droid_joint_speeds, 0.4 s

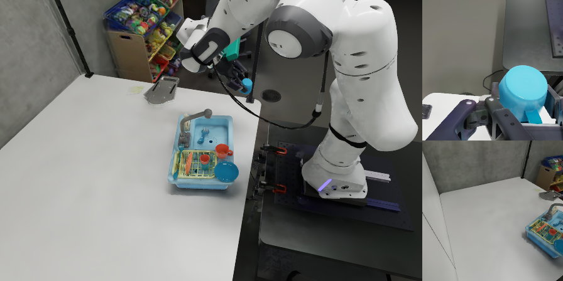R joints 24 33 -54 -114 -4 98 -34, 339 -279 312, -72 -11 -68, -7 99 -8, 53. Camera 300 543 908, 14 -63 -76, -98 -22 0

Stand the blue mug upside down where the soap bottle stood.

[-0.28, 0.29, 0.13, 0.27, 0.08, 0.07, -0.09, 0.85]
